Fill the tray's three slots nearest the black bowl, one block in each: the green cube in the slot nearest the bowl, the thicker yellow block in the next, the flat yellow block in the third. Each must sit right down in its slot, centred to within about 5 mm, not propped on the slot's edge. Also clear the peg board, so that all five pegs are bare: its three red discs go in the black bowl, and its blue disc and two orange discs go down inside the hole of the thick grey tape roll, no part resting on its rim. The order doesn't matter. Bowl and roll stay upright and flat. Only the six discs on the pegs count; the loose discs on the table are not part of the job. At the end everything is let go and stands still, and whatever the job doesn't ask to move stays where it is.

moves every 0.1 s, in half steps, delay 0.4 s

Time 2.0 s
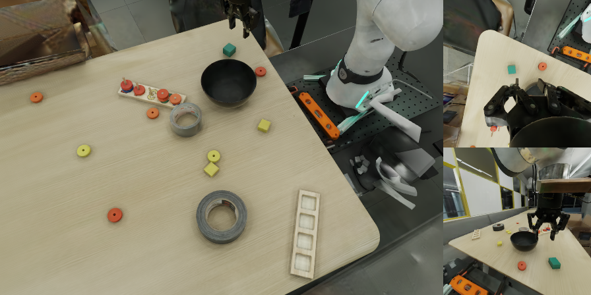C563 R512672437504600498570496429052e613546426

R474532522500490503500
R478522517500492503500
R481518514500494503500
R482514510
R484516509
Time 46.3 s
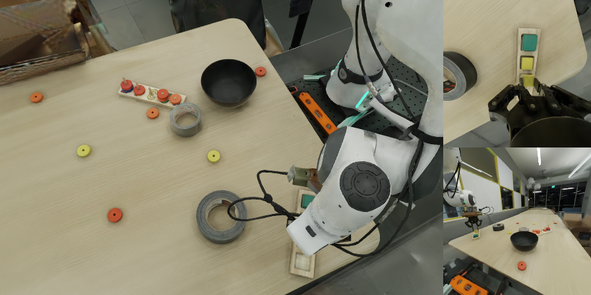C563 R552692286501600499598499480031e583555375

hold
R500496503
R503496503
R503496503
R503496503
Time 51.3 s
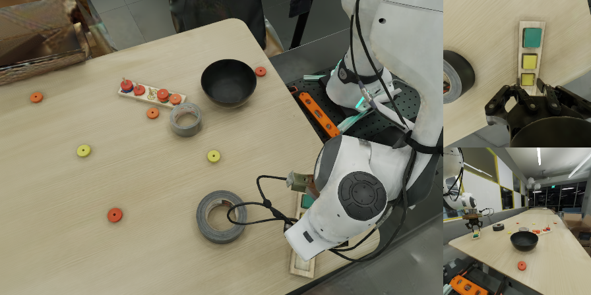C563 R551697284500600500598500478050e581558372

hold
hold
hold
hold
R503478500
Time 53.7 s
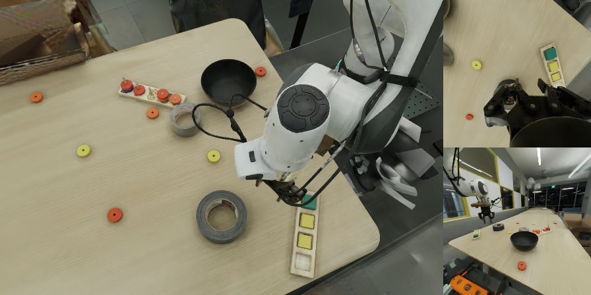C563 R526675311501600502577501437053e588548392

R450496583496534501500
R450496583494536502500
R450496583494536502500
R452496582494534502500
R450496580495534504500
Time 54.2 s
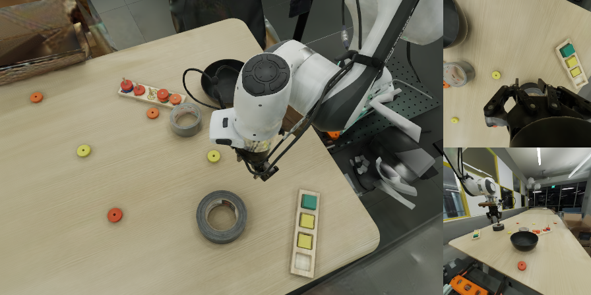C563 R515675326501600502563501423053e587547396

R451496577495534504500
R448498577495534504500
R446498576495534504500
R442496577495534504500
R441496575495534504500
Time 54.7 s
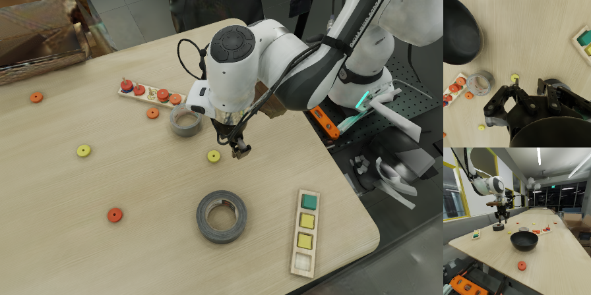C563 R504675341502600502546501411053e586547399

R437498573495534504500
R434500570497534503500
R433502569497534503500
R433506569498534501500
R431508570498534501500
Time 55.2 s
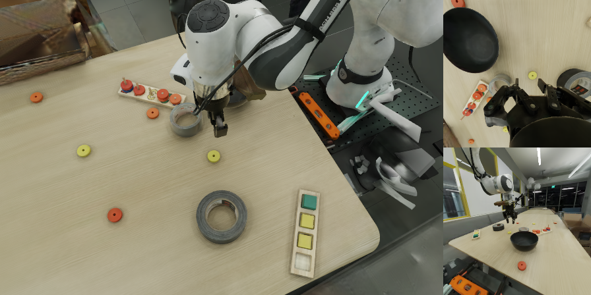C563 R494674356501600502528501404053e584547402

R431508570497534500500
R431510570497536500500
R433512572497536500500
R433518572499534498500
R436520569499532498500
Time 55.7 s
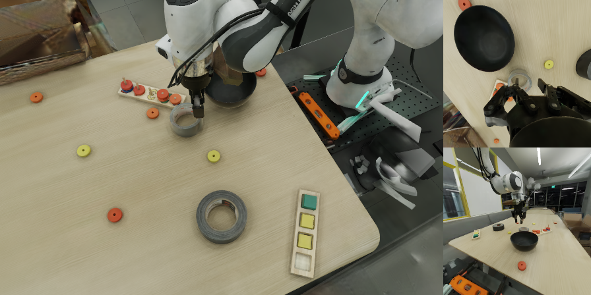C563 R482674370500600501508501400053e580548403

R451518550499524498500
R457522542499522498500
R465524533499520498500
R468524530500520500500
R470524529500518500500
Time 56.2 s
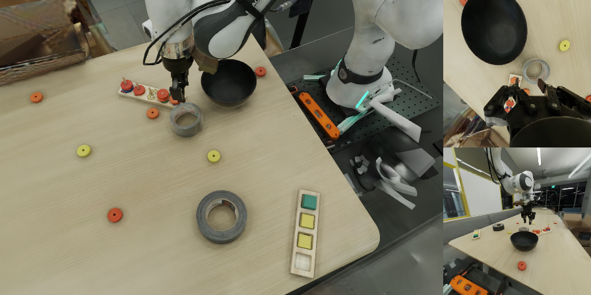C563 R471676383500600500489500401053e574551402

R474518522498514501500
R479518516498512501500
R482520513498510501500
R484522512498510501500
R484522512497510503500
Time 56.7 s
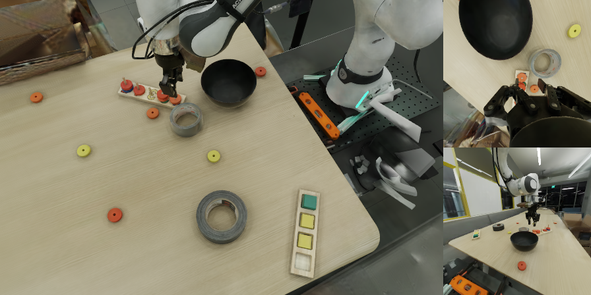C563 R466679389501600501479501402053e568553401

R484524512498510504500
R484522512498510504500
R485518510498508504500
R485512507498506504500
R487508506498504504500
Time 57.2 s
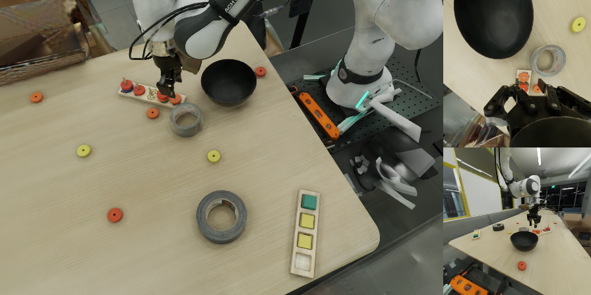C563 R465682391502600501474501403053e566554400

R487504506498504504500
R487504506498504504500
R488504505498504504500
R491504505
R494504505
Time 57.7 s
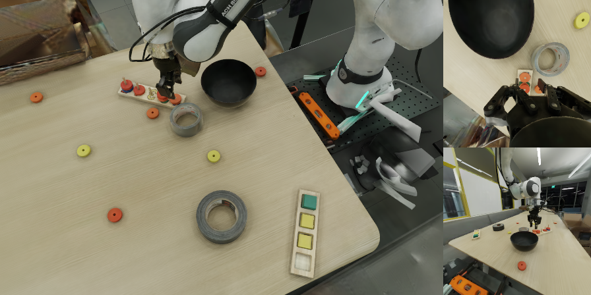C563 R464684391502600501473501404053e564555400

hold
hold
hold
hold
hold
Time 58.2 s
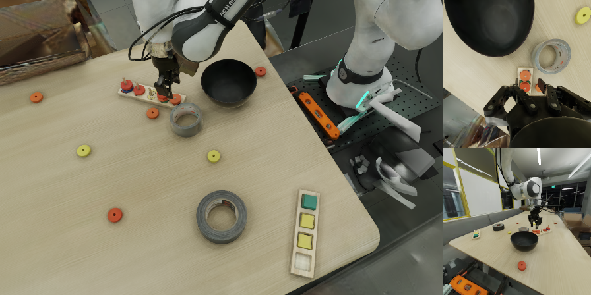C563 R463685392500600500471500404053e564556400

R502516499
R500532497
R502534499
R503538497
R503536497
R505532496
R505528496
R503524497
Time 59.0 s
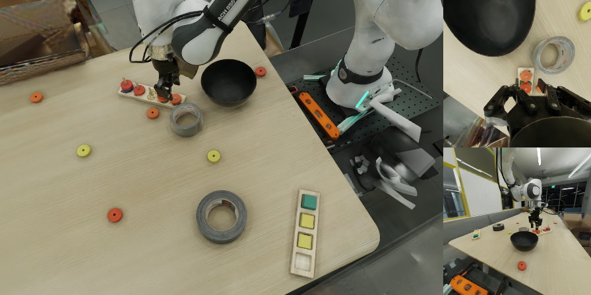C563 R462688393500600500470500405053e562557399

R503522497
R504516499
R504516499
R504516499
R504512499
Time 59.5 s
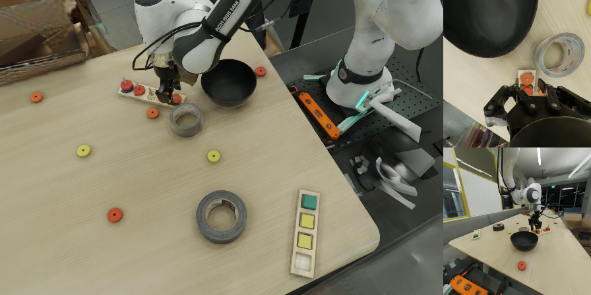C563 R462693392500600501469501405053e559559398

R504508499
R504504499
R503502497
R504502499
R504500499
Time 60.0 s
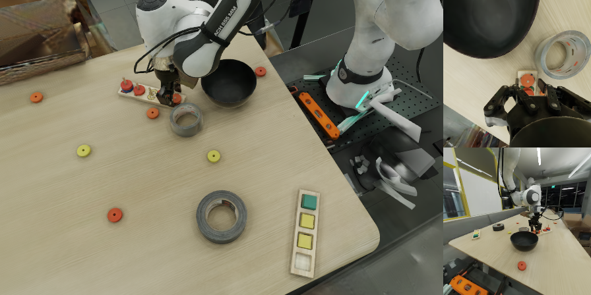C563 R462696392500600501469501405053e558560397

R504500499
R504500499
R504500499
hold
hold
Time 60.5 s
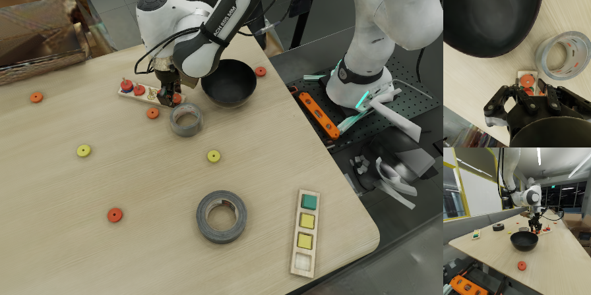C563 R462696392500600500471500404053e557560398

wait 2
R500498500500500500460
R500498500500500500460
R500498500500500500460
R500498500500500500461
R500498500500500500465
R500498500500500500465
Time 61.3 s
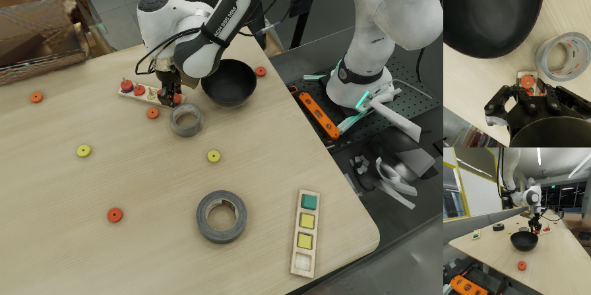C563 R463697392500600500471500404045e557560398

R500498500500500500465
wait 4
R504488499
R506480498
R507460499
R510444499
R513426491
R520416483
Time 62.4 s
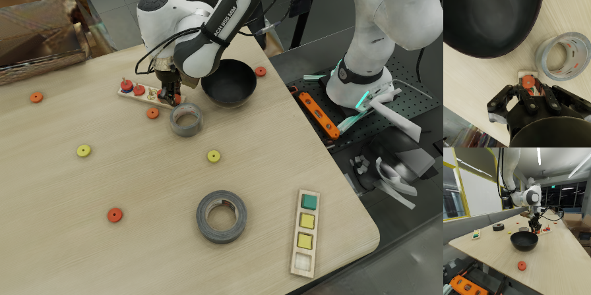C563 R463696392500600500471500404036e558560398

R528422465
R536432450506502498490
R543452436507504496490
R545466429507504496490
R546480425507504496490
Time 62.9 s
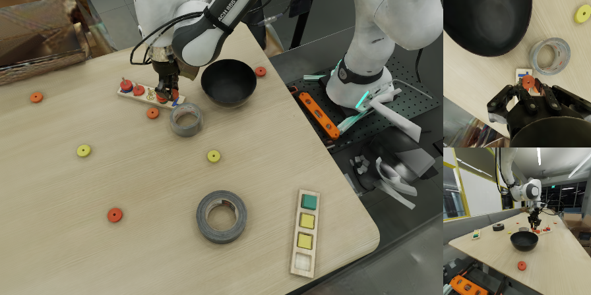C563 R462686389499600497472497404036e563556400

R545486427507504496490
R545490427507504496490
R545494427506504498490
R542496426506504498490
R542498426507504499490
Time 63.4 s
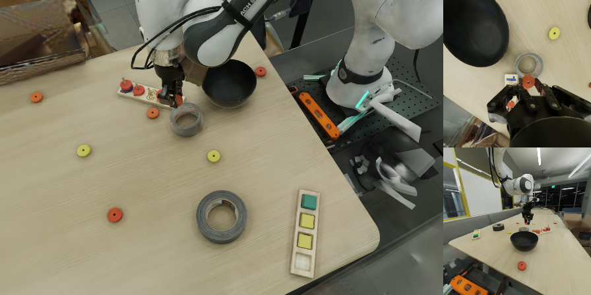C563 R468677375499600497473497404036e570552399

R541498428507504499490
R539500426507504499490
R539500426507504499490
R538500428507506499490
R536500426507506499490
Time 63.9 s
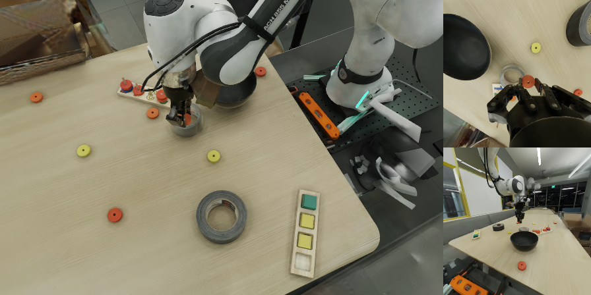C563 R474676361500600496473497404036e573552397

R534500426508504501490
R531500423508504501490
R528500423508504501490
R526500420508504501490
R523504419508504501490
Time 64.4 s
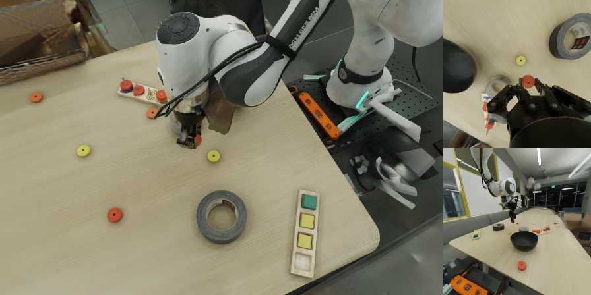C563 R482676343500600496473496404036e575551394

R520508419510506499490
R519512418510506499490
R517516416510506499490
R516518415510504499490
R516524415510504499490
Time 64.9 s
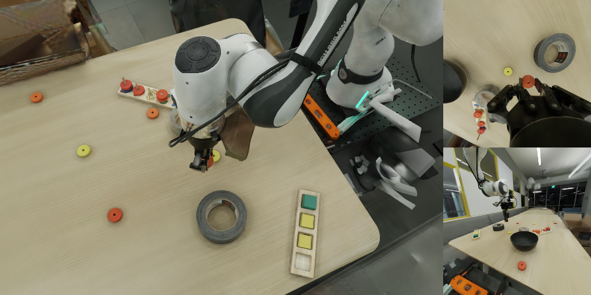C563 R490674327500600496473496404036e576552390

R514526419510504499490
R506524439510504499490
R502530451508504501490
R499532459508506501490
R497532463508506501490
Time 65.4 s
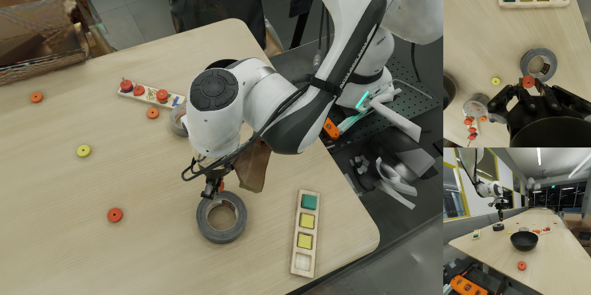C563 R497675312500600496473496404036e576554385

R498532464510504502490
R494526471508504503490
R492528478508504503490
R488528486507504502490
R487530488507504502490
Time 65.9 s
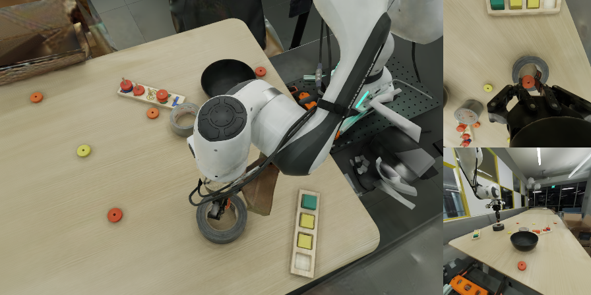C563 R500679303501600496473497404036e574556380

R485532489505504503490
R487534488505504503490
R487532488505504503490
R488526489505504503490
R488520489505504503490
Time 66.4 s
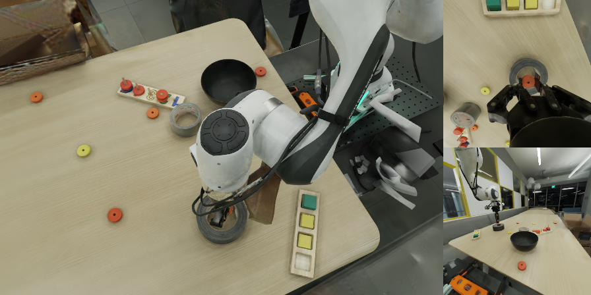C563 R501681301502600498473498404036e573558378

R488516489505504503490
R488514489505504503490
R488514489505504503490
R489514491505504503490
R492510494
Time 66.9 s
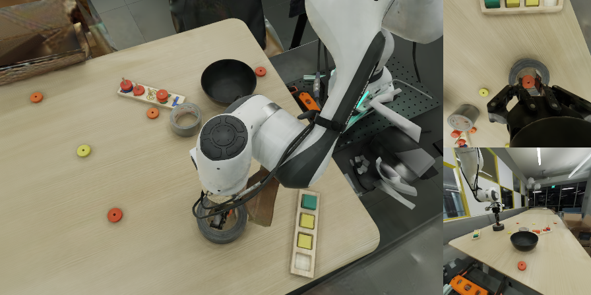C563 R501684301502600498473499404036e572559377

R496506498
hold
R498496504
R500494506
R501496507
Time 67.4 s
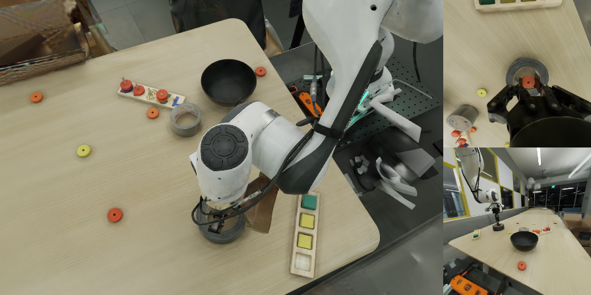C563 R500686299500600500471500404036e571560375

R504496507
R504496505
R505496503
R504496502
R503496503
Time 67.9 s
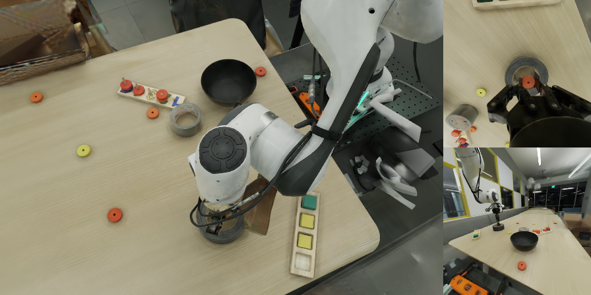C563 R499686299500600500470500404036e570561374

R503496503
R503496503
R503498503
hold
hold
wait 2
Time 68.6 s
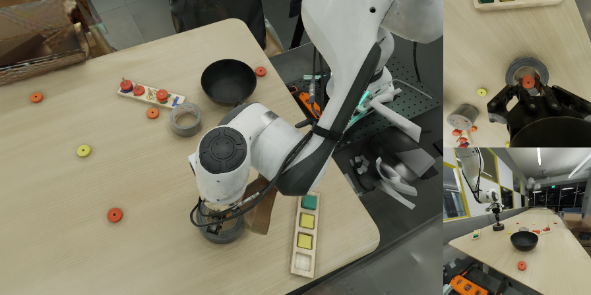C563 R499686299500600501471501404036e570561374

R501516502
R501530502
R499546498
R496560495
R492558491
R491550489
R491536489497500503514
